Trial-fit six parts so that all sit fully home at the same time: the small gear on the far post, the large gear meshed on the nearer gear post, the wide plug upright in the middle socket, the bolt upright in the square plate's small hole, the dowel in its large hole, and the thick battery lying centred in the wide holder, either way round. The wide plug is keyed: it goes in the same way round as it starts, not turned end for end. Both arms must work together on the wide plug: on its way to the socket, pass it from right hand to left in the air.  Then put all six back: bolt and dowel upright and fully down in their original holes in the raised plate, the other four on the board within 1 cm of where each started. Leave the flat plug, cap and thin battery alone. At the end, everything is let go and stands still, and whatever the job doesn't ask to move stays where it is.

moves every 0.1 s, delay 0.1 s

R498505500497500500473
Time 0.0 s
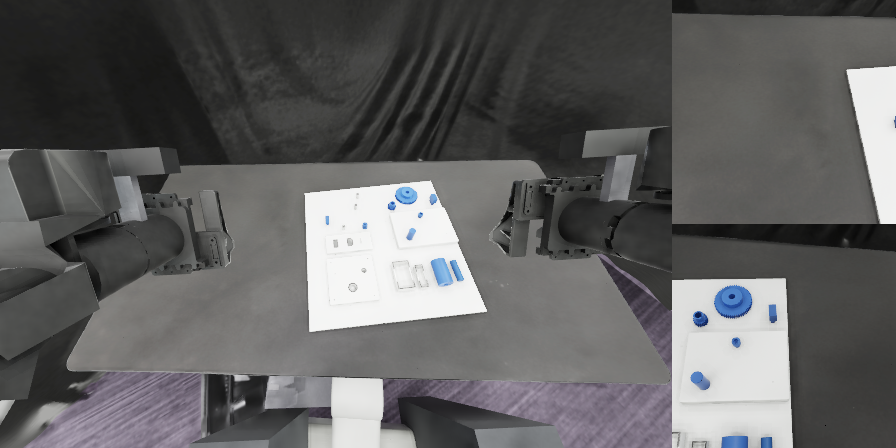C558 R569590298495570571600500506075 L444586295497568574600501504073

R496509499494499500473
R492518498489499499486
R490530497483499499508
R486544492475499498500
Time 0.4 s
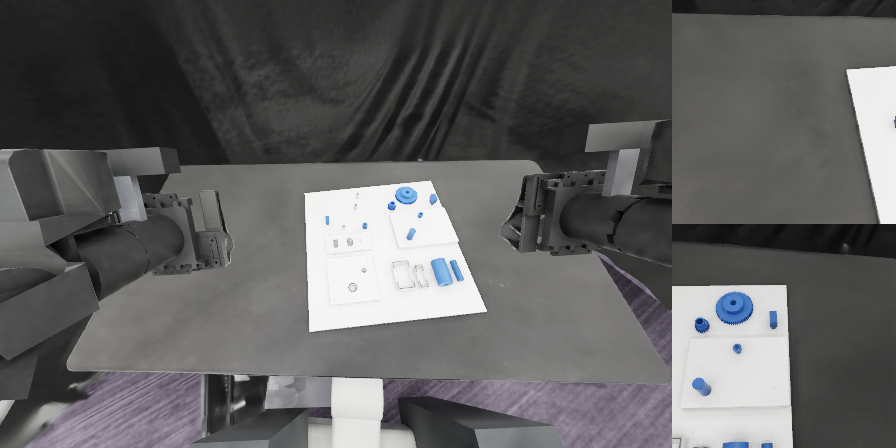C558 R567590300494570571600500508047 L444586295497568574600501504073

R486552487470500497500
R486553483468500497500
R487551481468501497500
R488548480469501497500
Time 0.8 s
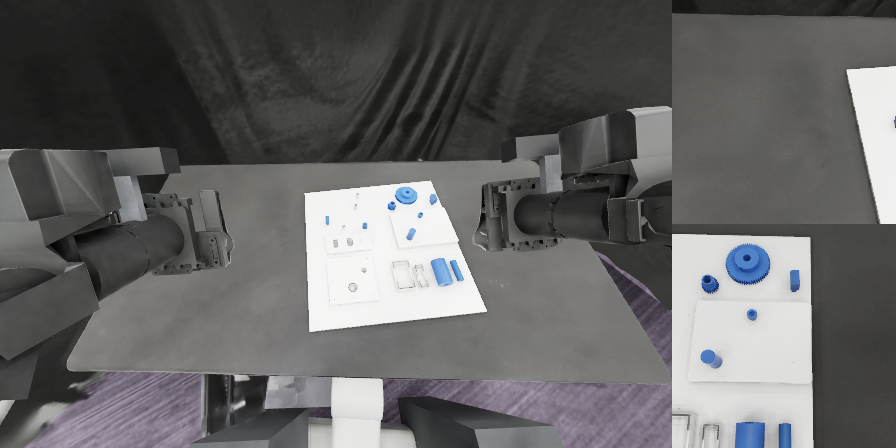C558 R562602300494585553599501511047 L444586295497568574600501504073

R490543479471501496500
R492536479475501496500
R494530480478501497500
R496526481481501497500
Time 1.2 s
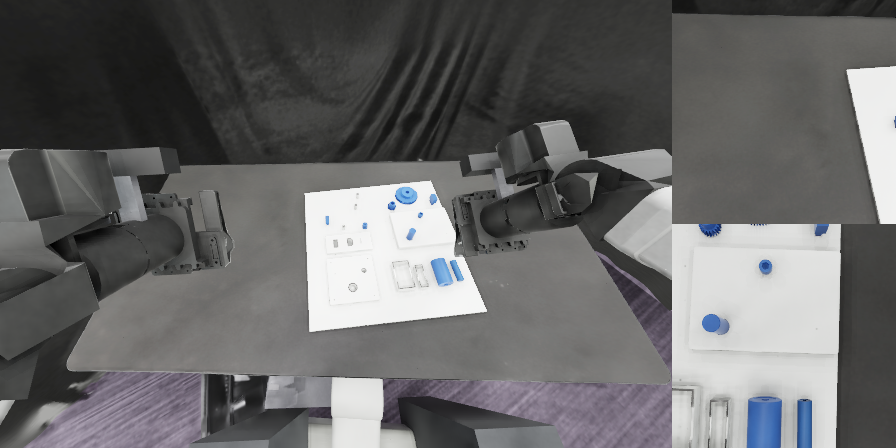C558 R558611299495593536599501512047 L444586295497568574600501504073

R497524483482501497500
R496523483483501497500
R496521483484501497500
R497520483485501497500
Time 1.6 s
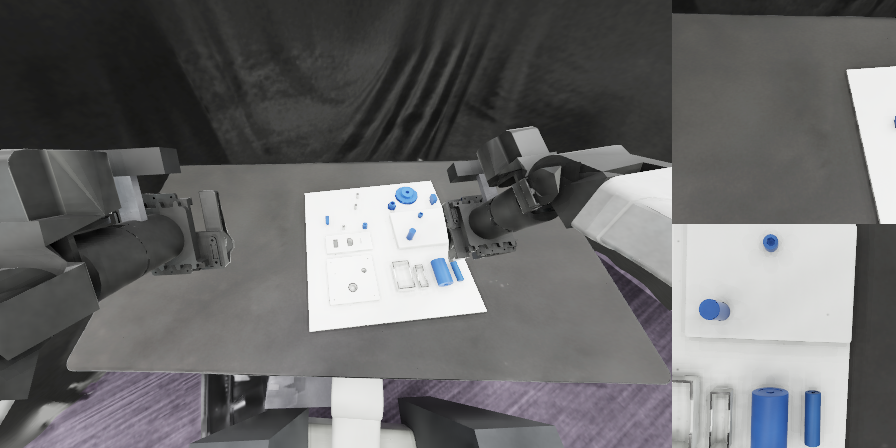C558 R557615298495596528599501513047 L444586295497568574600501504073

R497519483485501498500
R497519484485501498500
R498517485486501498500
R498515484488501498500
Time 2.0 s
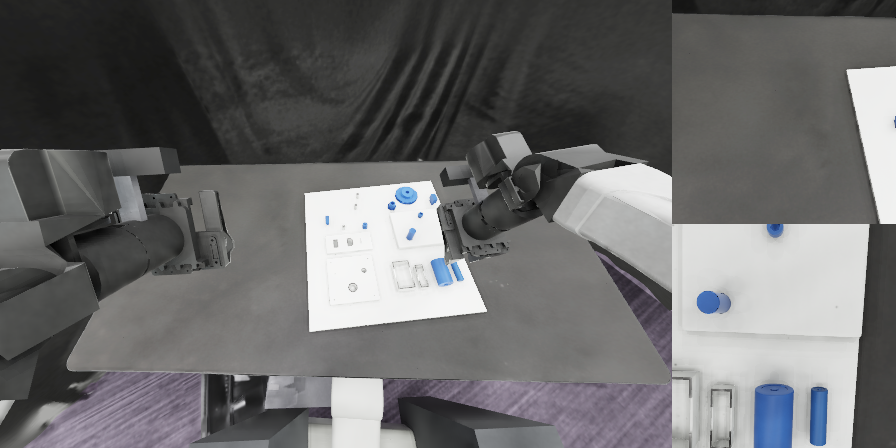C558 R556617298496597522599501513047 L444586295497568574600501504073

R498512484489501498500
R498511484490501498500
R499511485490501498500
R500511486491501498500
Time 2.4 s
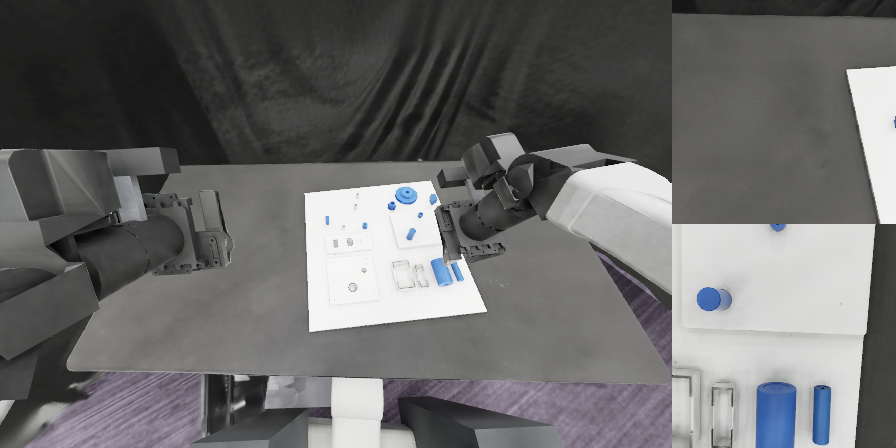C558 R556618297496598520599501513047 L444586295497568574600501504073

R500510487492501498500
R500506491494501499500
R501503494497501499500
R501501497
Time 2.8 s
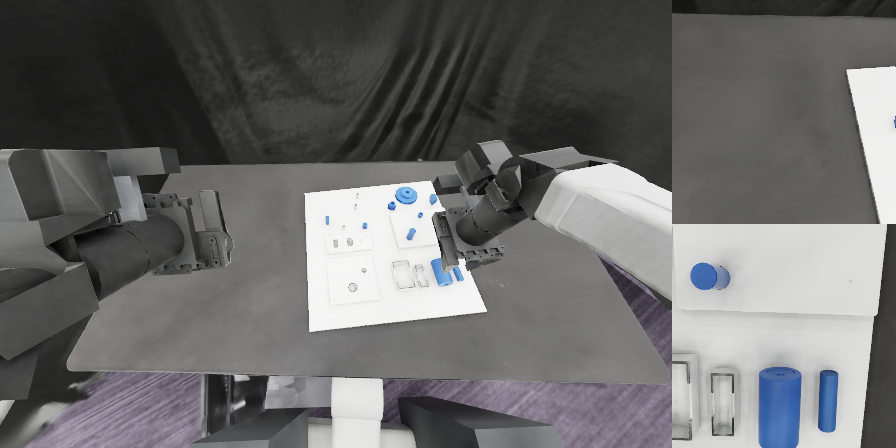C558 R556620294498599513599501512047 L444586295497568574600501504073

R501500500
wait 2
R500507508502500500500
R499514516503500501500
R499521521503500501500
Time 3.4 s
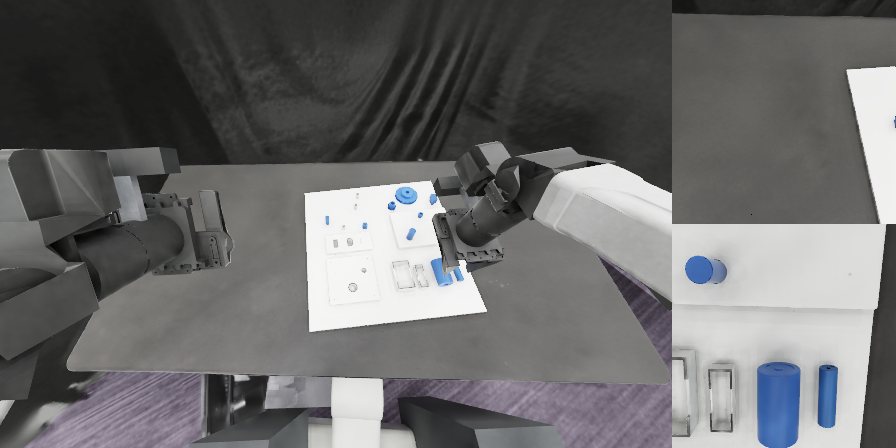C558 R556621294498599512599500511047 L444586295497568574600501504073

R498525524504500501500
R499519523505500501500
R500516518504500501500
R500514513502500501500
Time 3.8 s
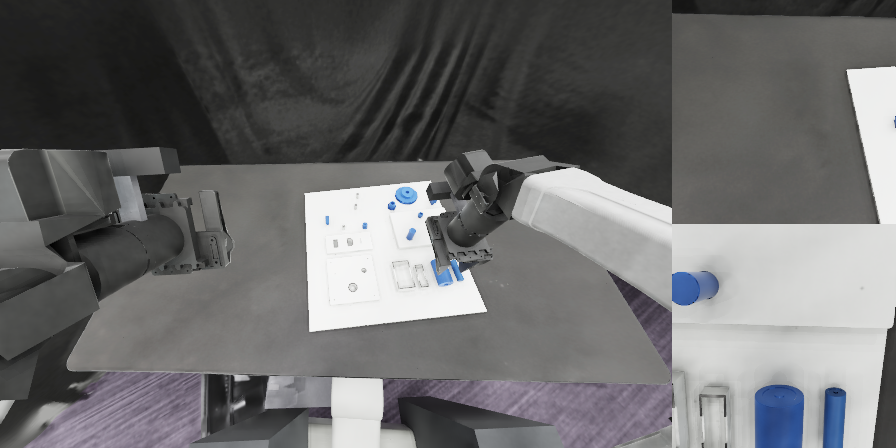C558 R555627297499599511599500511047 L444586295497568574600501504073

R501515510
R500512510501500501500
R500511509
R500512508501500501500
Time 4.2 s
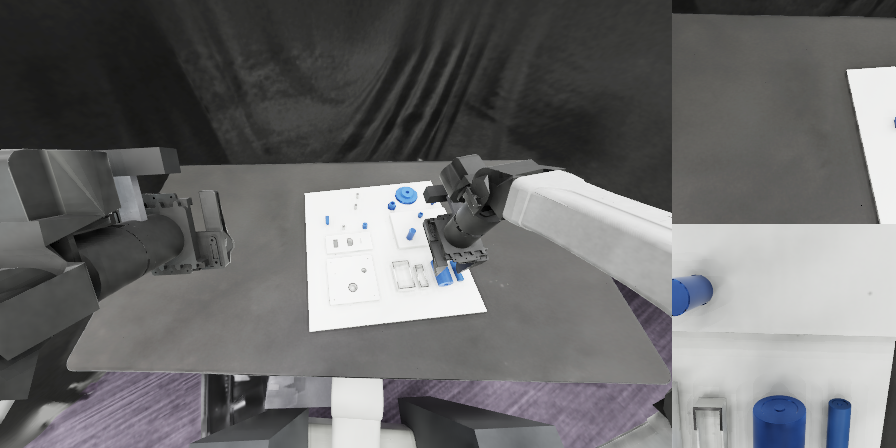C558 R555630297499600508599500511047 L444586295497568574600501504073

R501513508501500501500
R501514507500500500500
R500512507
R500508508
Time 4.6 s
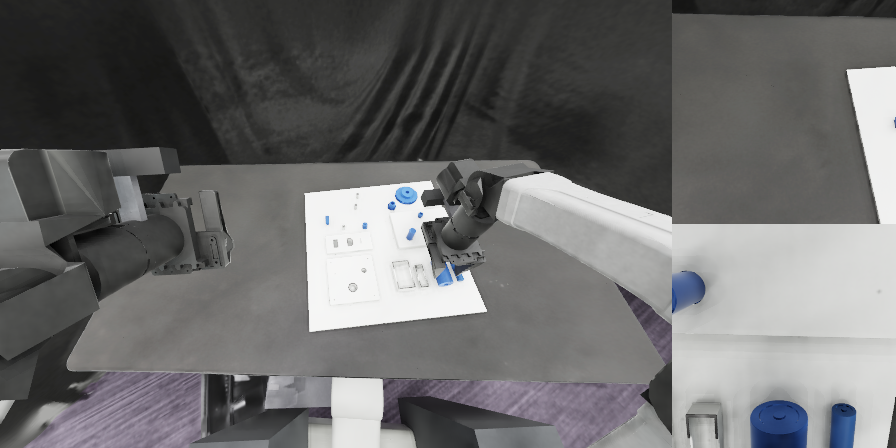C558 R555633296500600505599500511047 L444586295497568574600501504073

R501505509
R501505509503500501500
R501505509503500501500
R501505509503500501500
R500504508503500501500
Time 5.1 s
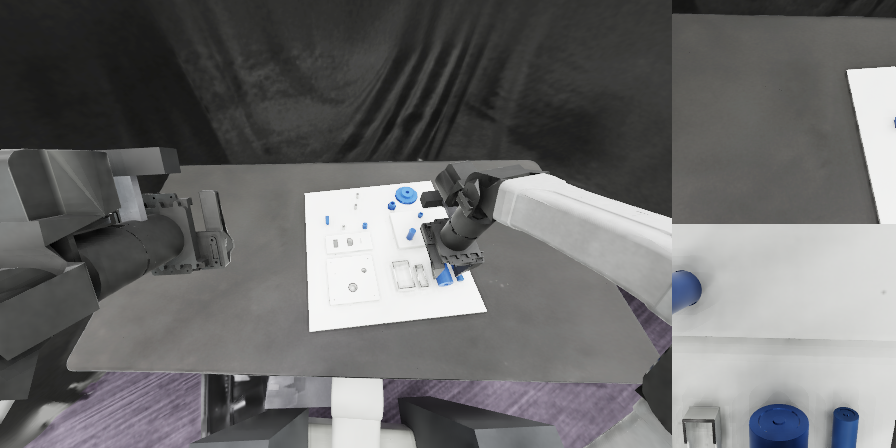C558 R555633297500600505599500511047 L444586295497568574600501504073

R500502506
R500501503
hold
hold
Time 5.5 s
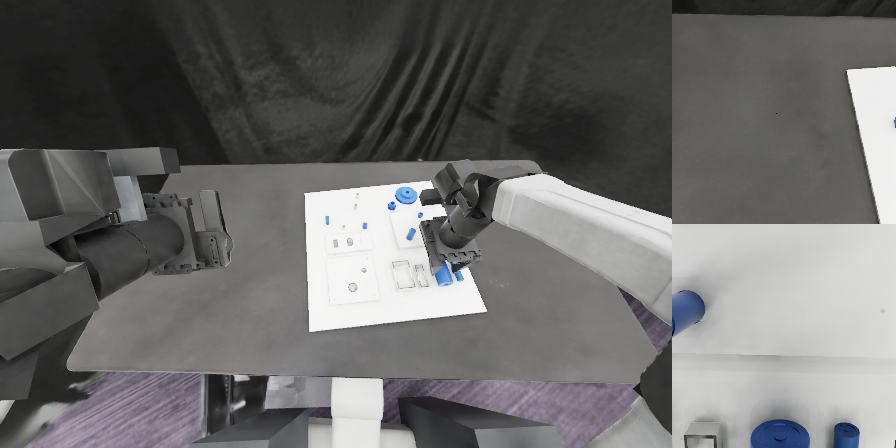C558 R555634299499600508599500511047 L444586295497568574600501504073

R501501498
R501501498
R501501498
R501501498
R501501498
R500501498
R500501498
R500501498
R500501498
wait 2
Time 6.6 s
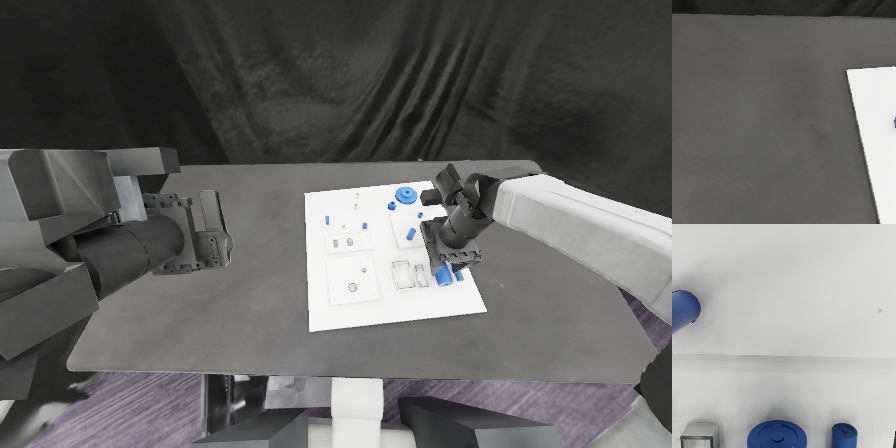C558 R555634299499600507599500511047 L444586295497568574600501504073

hold
hold
R500499500500500500460
R500499500500500500460
R500500500500500500467
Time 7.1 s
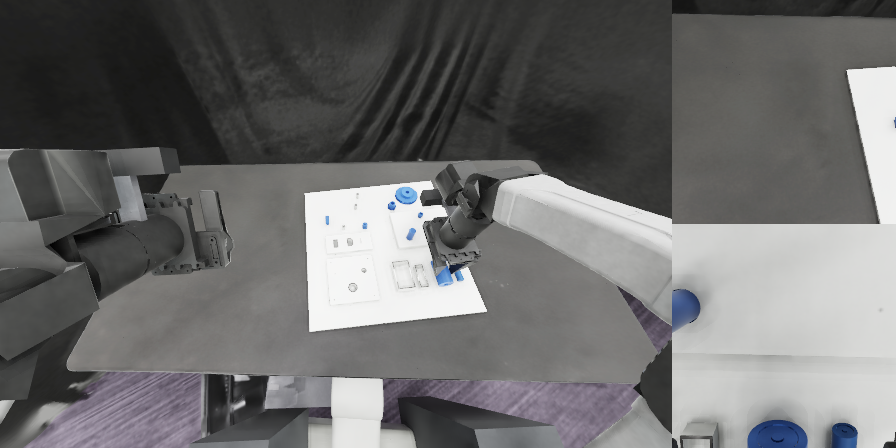C558 R555634299499600507599500511030 L444586296497568574600501504073

R500499500500500500471
R500499500500500500471
R500499500500500500471
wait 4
R500492500502500500490
R500485501504500501490
R500474501507500501490
R499463502511500502490
R489463501509500502490
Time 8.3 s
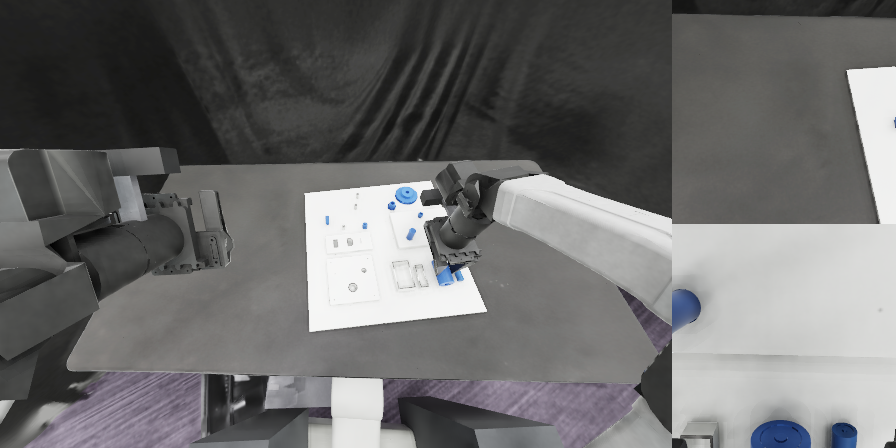C558 R555632299499600509599500511030 L444586296497568574600501504073

R478468499505500502490
R466478496499500501490
R457482494496501501490
R459487494495502501490
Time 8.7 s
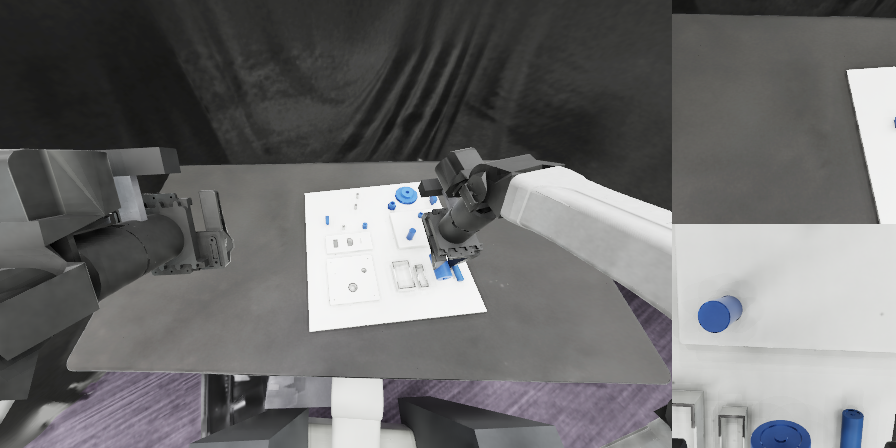C558 R548625300497599514599501514030 L444586296497568574600501504073

R467493492493504501490
R475494491492505500490
R479493492493505500490
R480492492495504501490
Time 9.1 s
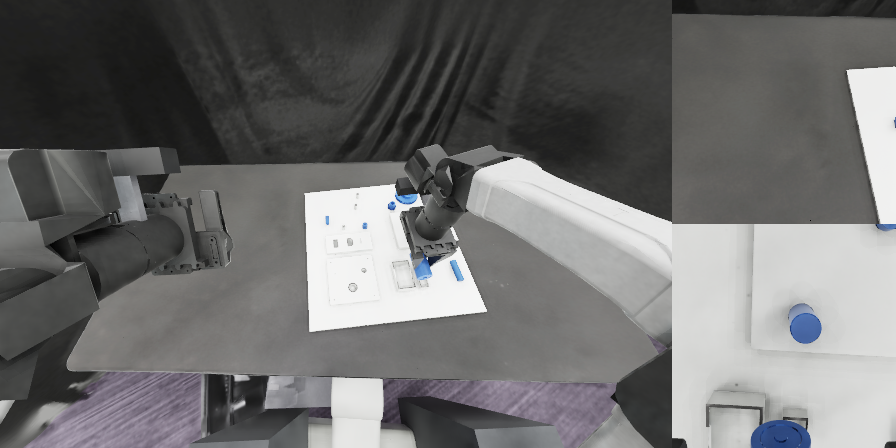C558 R539625299498600508599501514030 L444586296497568574600501504073

R482492492496503501490
R486493493496503501490
R488496495496503501490
R490500495496503500490
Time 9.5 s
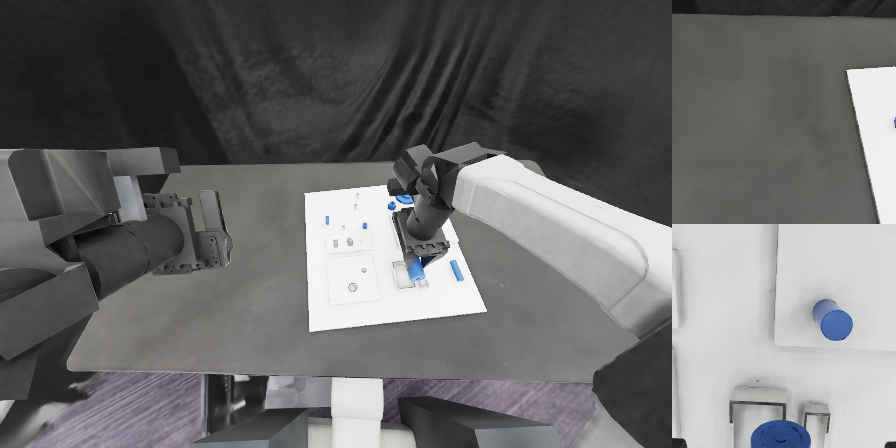C558 R537625299498600506599501513030 L444586296497568574600501504073

R490502495496502500490
R489502495496502500490
R490500496497502500490
R491496498
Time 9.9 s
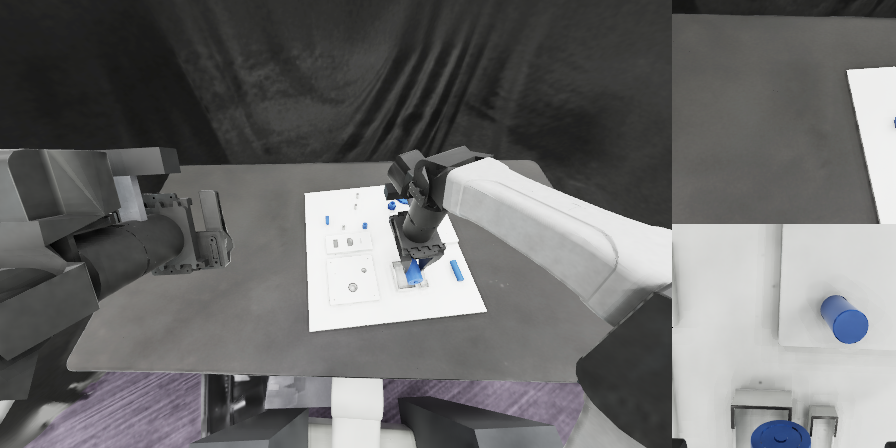C558 R536628298500600502599500513030 L444586296497568574600501504073

R492494498
R493493499
R493493498
R493493498
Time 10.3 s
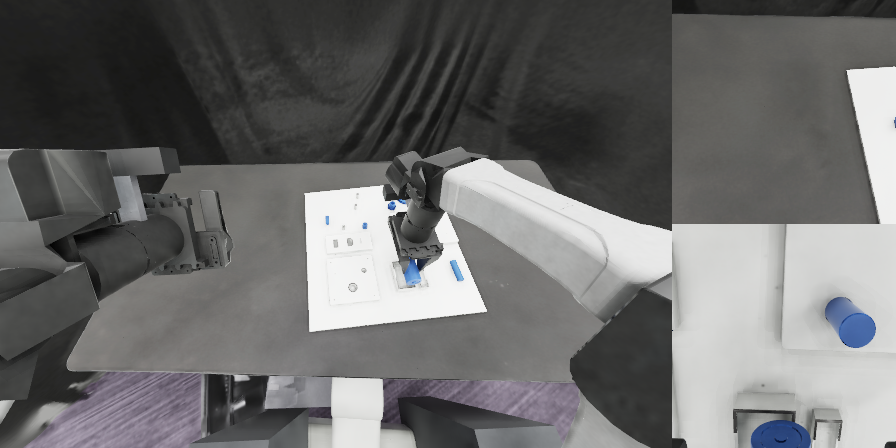C558 R535628298500600502599500512030 L444586296497568574600501504073

R494494499
R496497498
R498499498
R499500498
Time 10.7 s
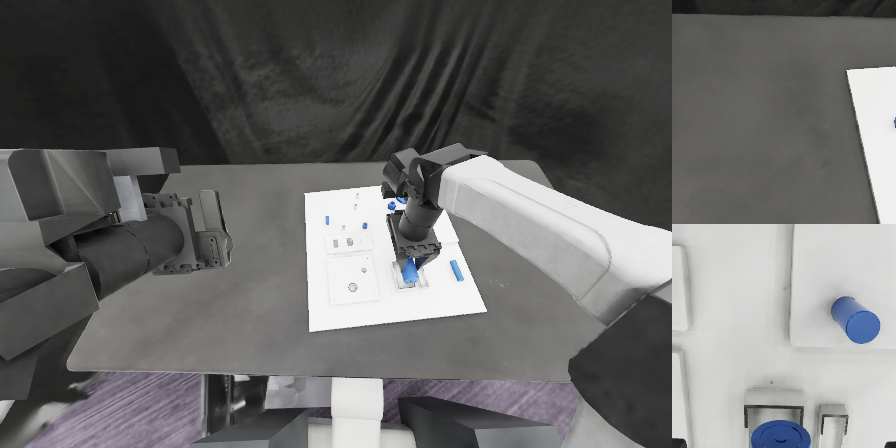C558 R534626298500600502599500511030 L444586296497568574600501504073

hold
hold
hold
hold
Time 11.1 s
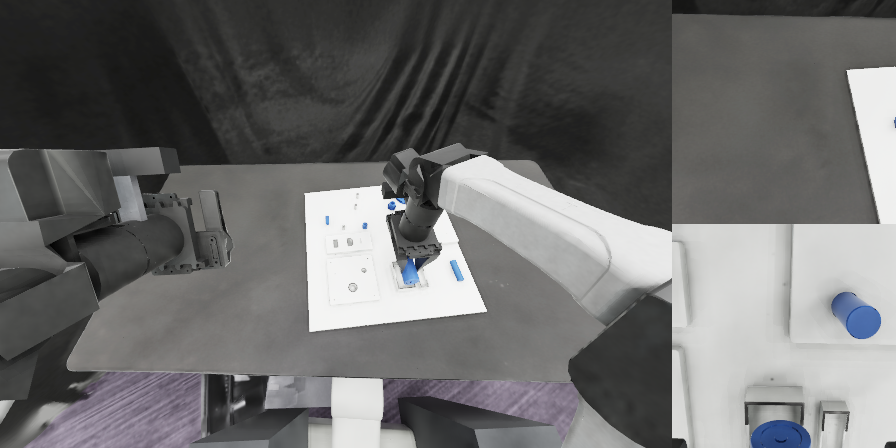C558 R534626297499600502599500511030 L444586296497568574600501504073

hold
R499503500
R498506499499499500490
R499508498498499499490
R499510497497499499490
R500511498497499499490
R501510498497500499490
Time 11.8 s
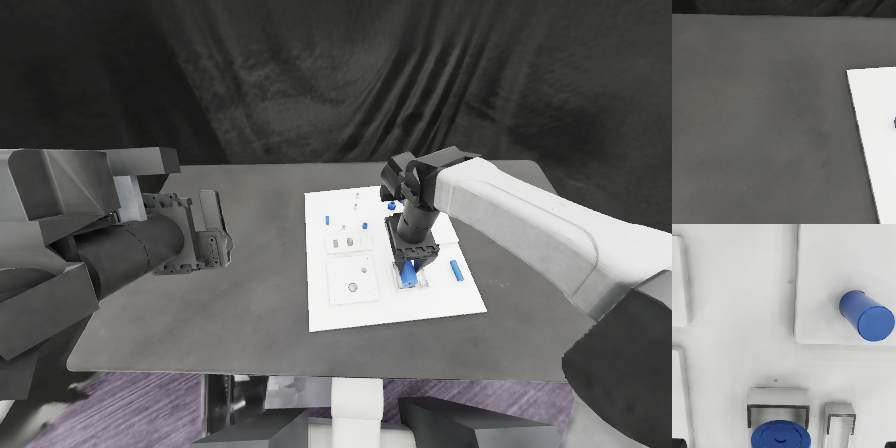C558 R533628297500600499599500511030 L444586296497568574600501504073

R501507499
R501504499
R501502500
R500502500
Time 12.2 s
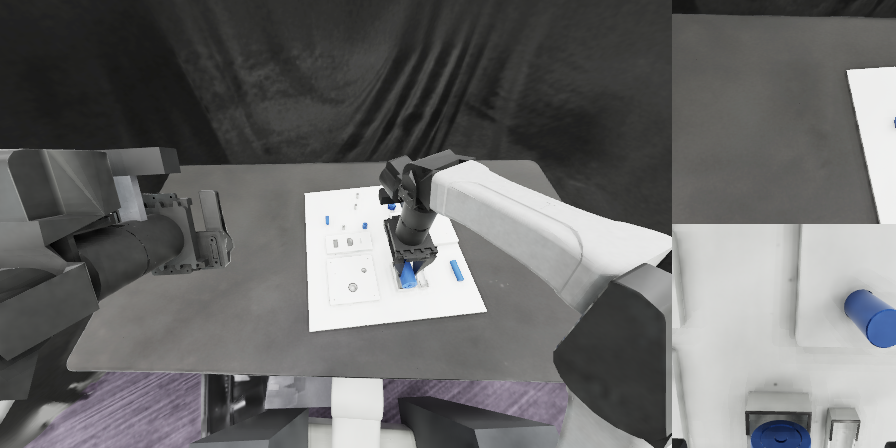C558 R533630296500600498599500511030 L444586296497568574600501504073

R499502504502500500490
R498502507503500501490
R497502509504500501490
R495502512506500502490
R494502515507500503490
R493502519509500503490
R493503518508500503490
R493503518508500503490
R493507518507500503490
R493511517506500502490
R494515516505500502490
R494519515504500501490
R494522515503500501490
R495525514502500500490
R495526513
R496527512501500500490
R496528510
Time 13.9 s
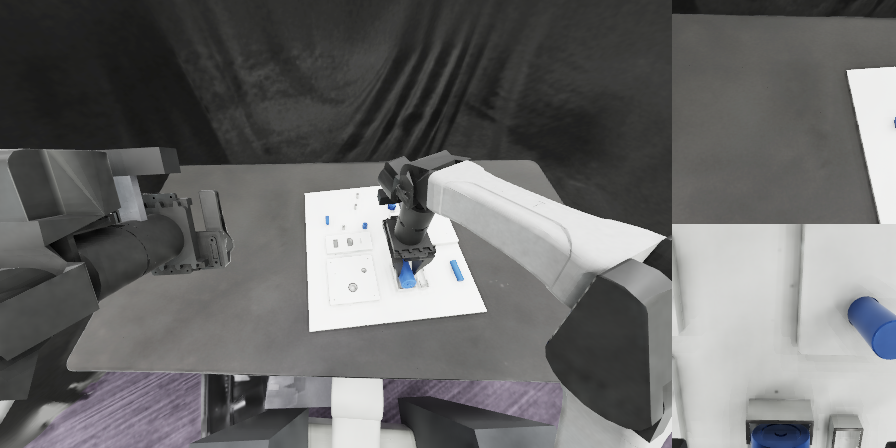C558 R533631297501600497599500511030 L444586296497568574600501504073

R497529509500500500490
R497528509
R497528509
R497528509
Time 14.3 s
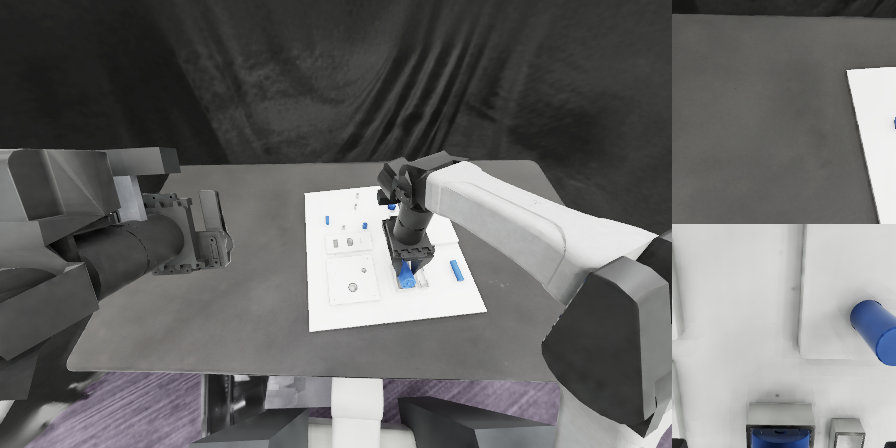C558 R533631297501600496599500511029 L444586296497568574600501504073

R497527509
R497527509
R497527509
R497527509
R497528509
R497523509502500500490
R497519509503500501490
R497516510504500501490
R497512510505500501490
R496512511505500502490
R496512512506500502490
R495512513506500502490
R495512515507500502490
R494512516507500503490
R494512517508500503490
R494515517508500503490
R494518517507500502490
R493520517507500502490
R493523517506500502490
R493526517506500502490
R493528518505500502490
R493528518505500502490
R493528518505500502490
R493528518505500502490
R493528518505500502490
R493528518505500502490
R493528518505500502490
R493528518505500502490
R493528518505500502490
R493524518506500502490
R493520518507500502490
R493516518508500503490
R493512519509500503490
R492512520509500503490
R492513521510500504490
R491513522510500504490
R491513524511500504490
R490512525512500504490
R490512526512500505490
R490515526512500504490
R490518526511500504490
R490521526511500504490
R490523526510500504490
R490526526510500504490
R489529526509500503490
R489529526509500503490
R490528526509500503490
R490528526509500503490
R489528526509500503490
R489528526509500503490
R489528526509500503490
R490528526509500503490
R489528526509500503490
R491521524509500504490
R492513521509500504490
R494501516509500504490
R496489512509500504490
R499475507509500504490
R501462502509500505490
R502466502509500504490
R503473502507501503490
R504486501505501502490
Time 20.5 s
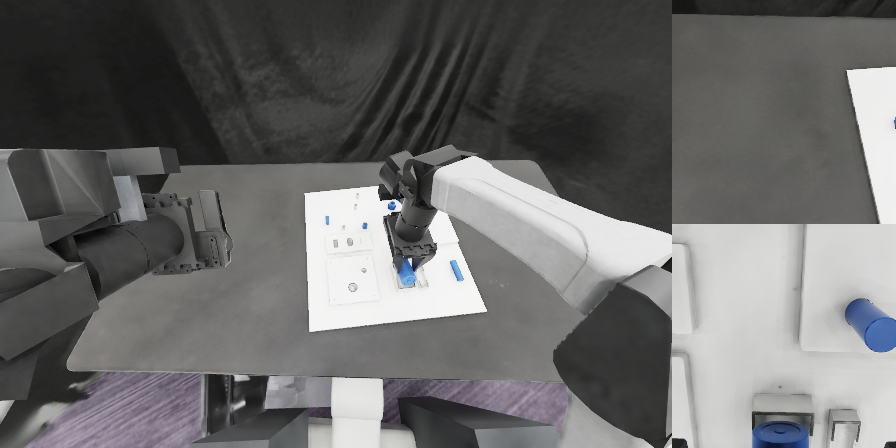C558 R532626298498600501599502511029 L444586296497568574600501504073

R504495500
R505498499501501500490
R505501498
R505500499
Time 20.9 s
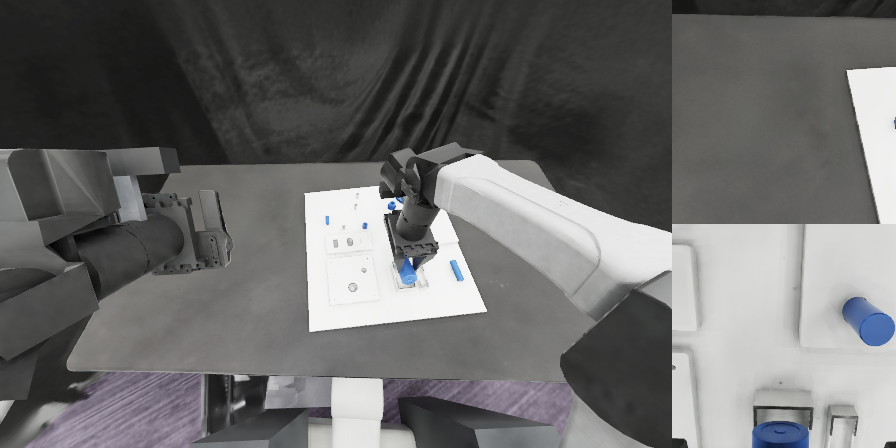C558 R532626298498600501599502511029 L444586296497568574600501504073

R504500499
R504498501
R503498501
R503498501
R503498501
R503498501
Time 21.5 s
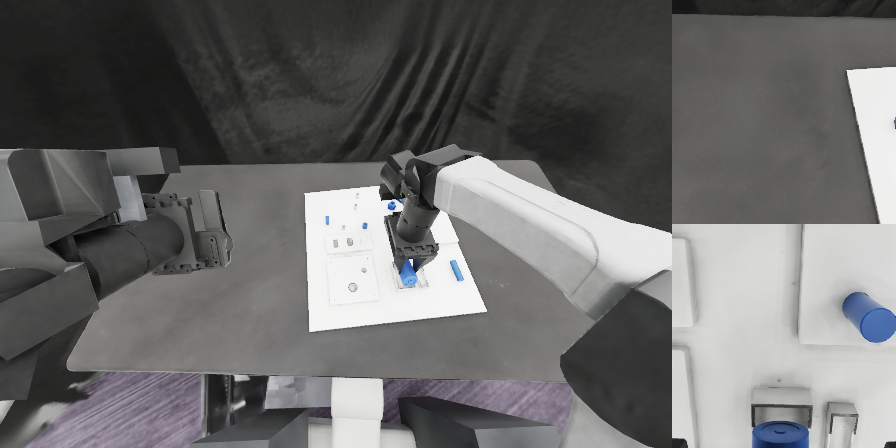C558 R533627297499600499599501511029 L444586296497568574600501504073

R501496503503500501490
R501494505504500501490
R500493506504500502490
R501494505503500501490
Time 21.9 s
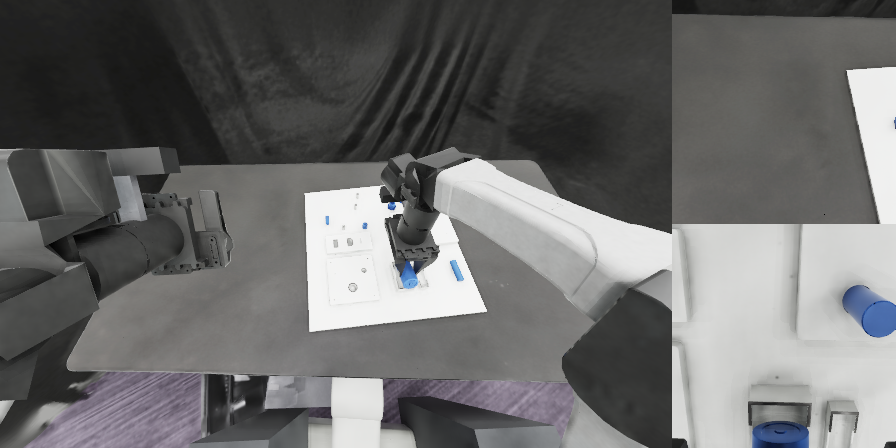C558 R533627297499600500599501511029 L444586296497568574600501504073

R501498503
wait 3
R500504500
R500507500498500499490
R500509499
R501511498497500498490
R501514498496500498490
R501516497495500498490
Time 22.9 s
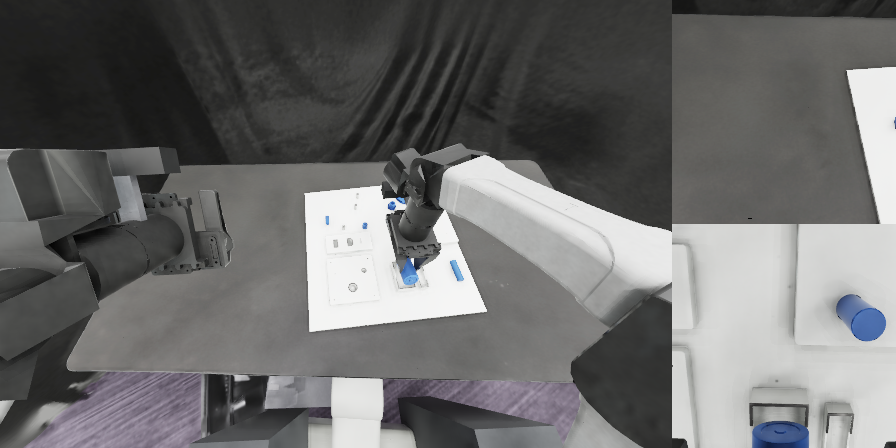C558 R533626298498600502599502510029 L444586296497568574600501504073

R501516497495500498490
R501517497495500498490
R501517497495500498490
R501517497495500498490
R500517500496500498490
R499517503498500499490
R497514507500500500490
R496509510503500501490
R496508510503500501490
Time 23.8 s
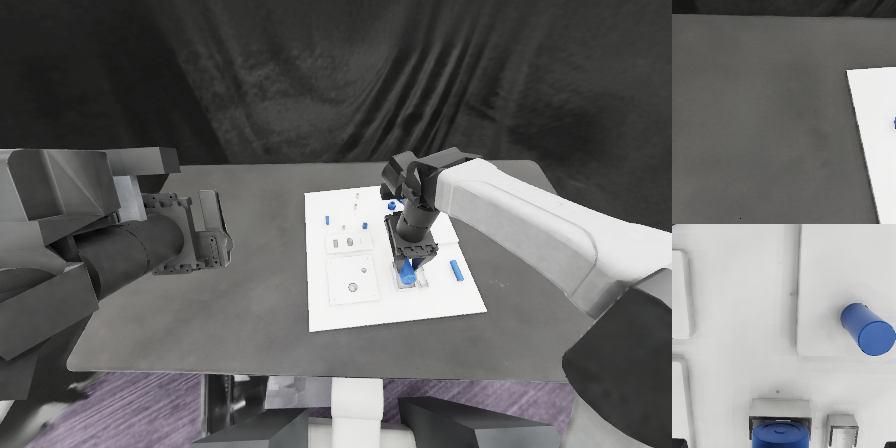C558 R533629299497600503599502510029 L444586296497568574600501504073

R496508511503500501490
R496509511503500501490
R496509510503500501490
R496513510502500501490
R496517509501500500490
R497521508500500500490
R497525508498500499490
R497527507
R498526508499500499490
